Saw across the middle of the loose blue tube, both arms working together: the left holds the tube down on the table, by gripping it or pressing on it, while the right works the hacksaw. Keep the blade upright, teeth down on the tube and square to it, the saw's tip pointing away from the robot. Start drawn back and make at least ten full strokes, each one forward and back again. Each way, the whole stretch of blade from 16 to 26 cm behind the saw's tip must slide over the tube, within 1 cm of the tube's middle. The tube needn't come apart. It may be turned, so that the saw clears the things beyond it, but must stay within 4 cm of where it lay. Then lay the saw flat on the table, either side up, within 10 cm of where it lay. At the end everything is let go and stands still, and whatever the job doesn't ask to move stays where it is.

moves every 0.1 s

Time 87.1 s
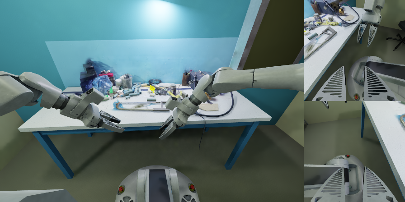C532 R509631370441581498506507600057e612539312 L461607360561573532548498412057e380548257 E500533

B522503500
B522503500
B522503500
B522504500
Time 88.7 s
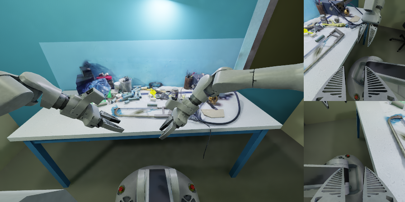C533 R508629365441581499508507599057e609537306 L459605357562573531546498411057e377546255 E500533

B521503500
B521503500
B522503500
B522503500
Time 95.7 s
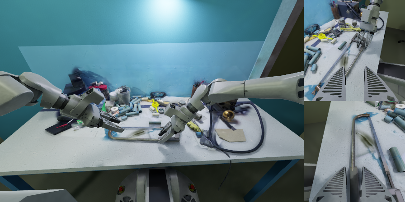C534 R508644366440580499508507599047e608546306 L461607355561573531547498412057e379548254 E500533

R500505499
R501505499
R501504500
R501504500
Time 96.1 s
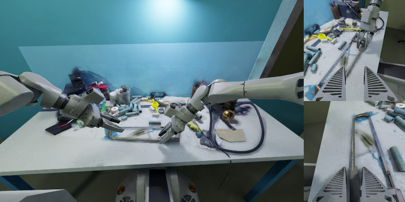C534 R508644366440580499508507599047e608546306 L461607355561573531547498412057e379548254 E500533

R500504499
R500504499
R500503499
R500503499
R500503499
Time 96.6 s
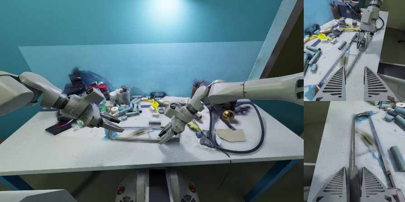C534 R508645366440580499508507599047e608546306 L461607355561573531547498412057e379548254 E500533

R500502499
R500502500
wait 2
R500500500
hold
R500499500
R501498499
R501498499
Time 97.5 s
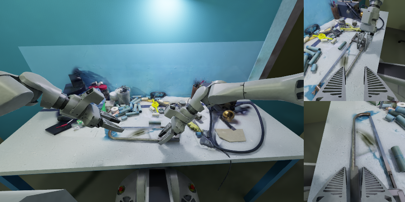C534 R508645366440580498507507599047e608546306 L461607355561573531547498412057e379548254 E500533

R501498500
R501499501500500500485
R501499501500500500485
R501500500500500500491
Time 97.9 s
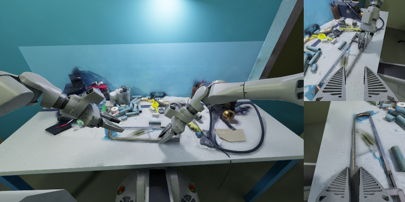C534 R508645366440580498507507599030e608546306 L461607355561573531547498412057e379548254 E500533

R500501500
hold
hold
R500501500500500500470
R500501500500500500470
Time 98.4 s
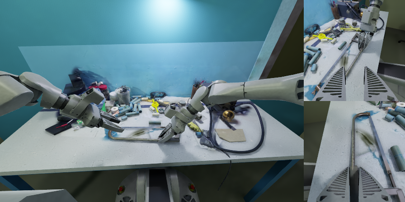C534 R509645366440580499508507599026e608546306 L461607355561573531547498412057e379548254 E500533

R500500499500500500475
R500500499500500500475
R500500500500500500475
R500500500
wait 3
R500488499499500501490
R500476499499501501490
R498464500494505505490
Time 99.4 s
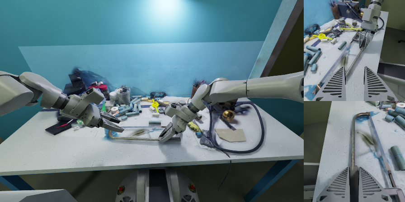C534 R509641364440580497509510599026e609545305 L461607355561573531547498412057e379548254 E500533

R497457502490509509490
R500472503493507507490
R501474503493507507490
R499467499489509509490
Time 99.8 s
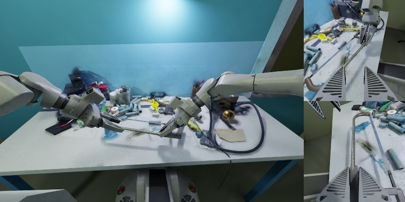C534 R509629363431573494518525595026e612543303 L461607355561573531547498412057e379548254 E500533

R500464499488510511490
R501466499488510511490
R501468498487511511490
R501471496486511511490
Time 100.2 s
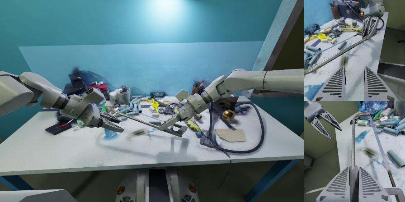C534 R509617362421561492526545586026e615542300 L461607355561573531547498412057e379548254 E500533

R501474495487510511490
R501476494487510511490
R501478494487511511490
R501479494487511511490
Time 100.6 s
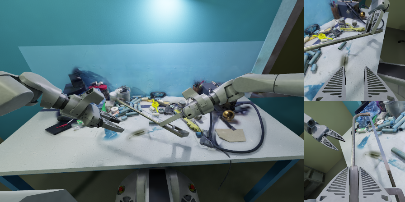C534 R509609359412547494530564571026e619543295 L461607355561573531547498412057e379548254 E500533

R502483493487510511490
R502484493487510511490
R501486493487511511490 L503502510501501500500
R501489493487511511490 L506504520502503501500
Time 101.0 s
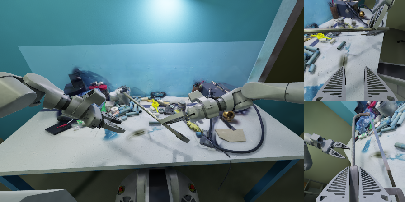C534 R510604356406534500529580553026e622545289 L462609356562573529545497411057e380548256 E500533

R502493493488509510490 L507502533504505501500
R502495494489508509490 L508500539505506501500
R500495496491507507490 L507496535505505501500
R500496497491507507490 L510495535506505501500
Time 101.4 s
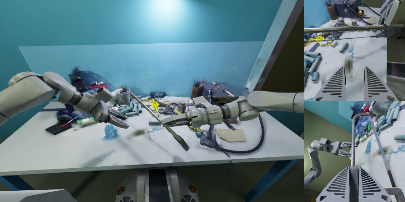C534 R510602354403524506525589538026e625547283 L465613368563573527538502408057e382548268 E500533

R500496497490508508490 L513501536506506501500
R501498497492507507490 L512500531505506500500e509497528
R501499497492507508490 L514501531505507500500e511495529
R501498497490508509490 L514502535505507501500
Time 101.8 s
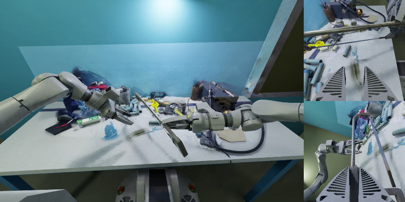C534 R511603353402516513519595524026e626549279 L469617379564573525529507405057e386549279 E500533

R500499496491507508490 L513501531505506501500
R500500498492507507490 L516503528505507500500
R501502499491508508490 L519511527505509501500
R501502498492507507490 L518509524505508500500e517495527
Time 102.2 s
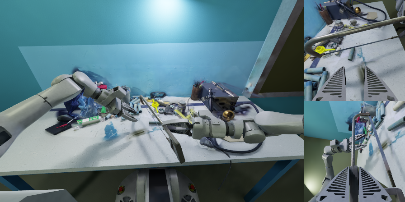C534 R511604351403510521512599510026e627551274 L475622389565573522519513403057e393551290 E500533

R500502498492507508490 L519509521505508500500e517493525
R500501500492507508490 L516508522506508501500
R500503499492506507490 L517509519505508501500
R500499500495504506490 L514506512503506500500
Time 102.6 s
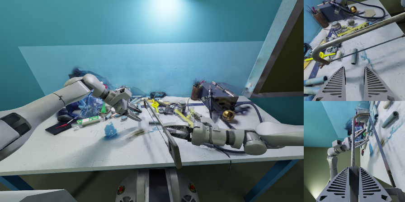C534 R511607351404505529505600499026e628553271 L481626396567572520509519402057e400550299 E500533

R500499501496503505490 L512506508503505501500
R500499502496504504490 L510508506502505501500e510493512
R500500502496504504490 L510508504502504501500e509491512
R500499501497503503490e500498502 L507500508503502500500
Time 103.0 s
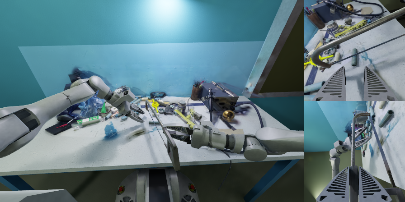C534 R512609350405503533501600492026e628553271 L484630398566573518503522402057e404549303 E500533

R500499501498502503490e500497504 L507500505502502500500
R498490506501501503490 L506502503
R499491507500502503490 L505503502501502500500
R500495504499502503490 L504504502501503500500
